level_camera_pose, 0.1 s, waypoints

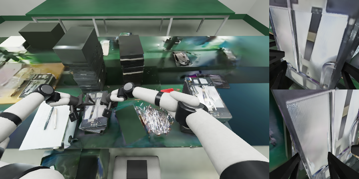R -198 613 318, -57 82 4, -82 -57 6, 43. L -294 603 299, 49 86 12, -84 51 -19, 88. Camera 751, -1 81 58, 100 1 0
R451653329443582504418443506043 L427651325549586512416551481088

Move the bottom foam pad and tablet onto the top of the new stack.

R442654328438579502421438504042 L429654327554583511418555484086
